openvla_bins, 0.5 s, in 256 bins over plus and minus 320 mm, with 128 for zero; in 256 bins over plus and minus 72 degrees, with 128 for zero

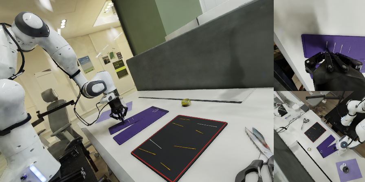R -89 200 915, 36 91 19, 89 -40 23, 0. Camera 353, -37 -91 -20

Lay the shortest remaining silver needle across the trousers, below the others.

128 129 128 128 128 128 0
